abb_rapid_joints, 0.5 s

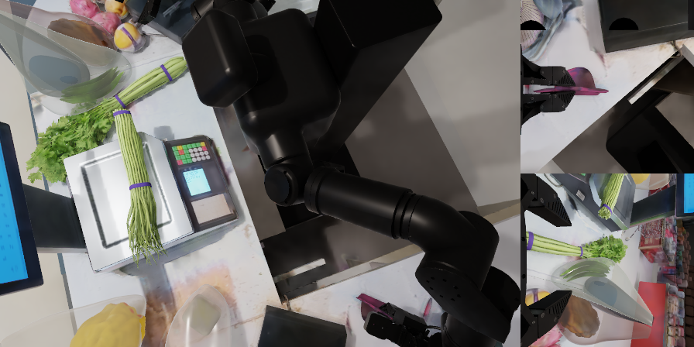R joints 25 -21 -75 -153 0 74 97, 266 -444 261, 74 34 -58, 40 -92 -3, 108. L joints 134 34 60 -94 24 -29 -38, -158 627 97, -4 -5 -100, -68 -73 7, 9. Camera 118 331 1054, -8 -22 -97, -94 34 0
T_ROB_R: MoveAbsJ [25.3,-20.9,-75.4,-152.9,-0.4,74.4,96.6], vmax, fine, tool0;
T_ROB_R: g_MoveTo 107.8;
T_ROB_L: MoveAbsJ [134.3,33.8,59.7,-94.0,23.6,-28.6,-37.9], vmax, fine, tool0;
T_ROB_L: g_MoveTo 9.2;

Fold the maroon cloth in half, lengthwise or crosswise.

T_ROB_L: MoveAbsJ [134.1,39.4,61.5,-89.5,27.0,-26.9,-42.5], vmax, fine, tool0;
T_ROB_L: g_MoveTo 0.0;
